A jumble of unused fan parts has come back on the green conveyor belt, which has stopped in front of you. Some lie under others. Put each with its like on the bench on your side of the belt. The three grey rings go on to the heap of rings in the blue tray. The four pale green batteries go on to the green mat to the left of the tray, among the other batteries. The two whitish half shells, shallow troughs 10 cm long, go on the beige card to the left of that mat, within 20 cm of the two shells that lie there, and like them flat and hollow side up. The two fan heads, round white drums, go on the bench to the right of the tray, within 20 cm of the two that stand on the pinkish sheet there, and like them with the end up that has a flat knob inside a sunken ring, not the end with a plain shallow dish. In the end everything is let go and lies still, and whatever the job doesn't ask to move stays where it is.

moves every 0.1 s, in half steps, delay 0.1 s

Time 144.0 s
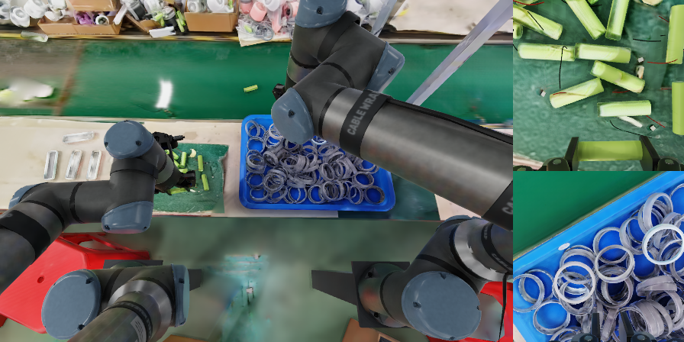C569 R526645345500600500586500449019 L442675302500600500598500519052

hold
hold
hold
L501516502
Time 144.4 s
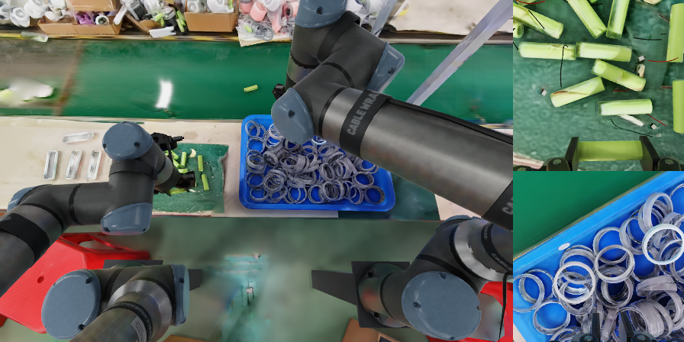C569 R526645345500600500586500449019 L442675302500600500598499519052

L501532502
L500542500
L500546500
L502544499
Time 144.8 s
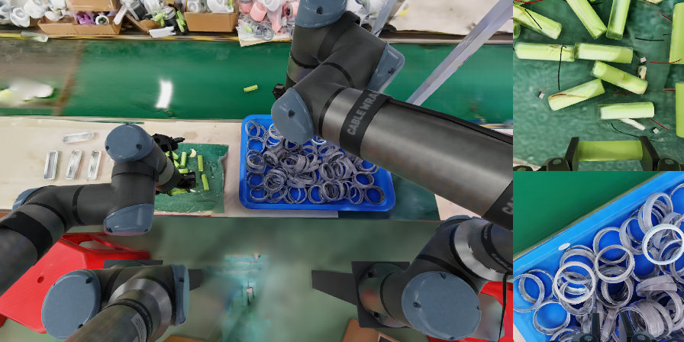C569 R526645345500600500586500449019 L442677302501600501598499519052

L502540499
L502530499
L502522499
L502514499498500501514
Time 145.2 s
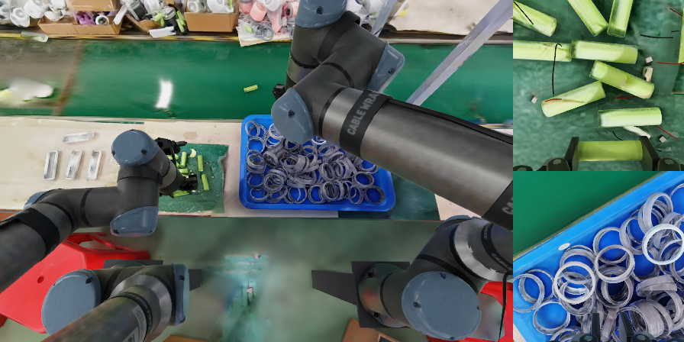C569 R526645345500600500586500449019 L442682302501600500598499519052

L502508499498500501510
L500506500498500501510
L499504498498500501510
L500502500500500500510
